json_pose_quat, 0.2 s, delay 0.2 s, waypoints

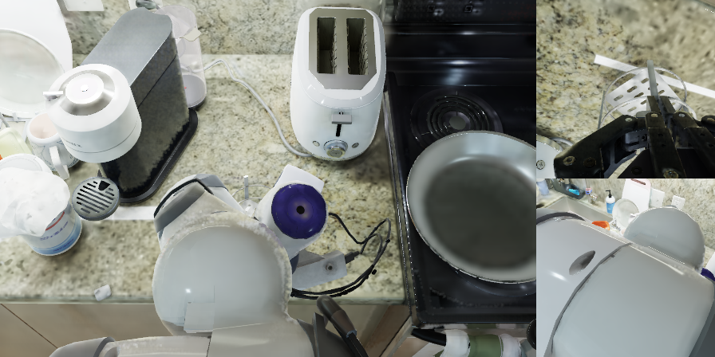R 562 -63 112, 32 10 -94, -30 95 0, 8. Camera 138 -52 1047, 50 -2 -87, -3 -100 0
{"arm": {"position": [0.562, -0.063, 0.112], "rotation": [0.171, -0.148, 0.974, 0.027], "gripper": 0.008}}

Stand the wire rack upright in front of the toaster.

{"arm": {"position": [0.564, -0.064, 0.109], "rotation": [0.170, -0.148, 0.974, 0.024], "gripper": 0.000}}
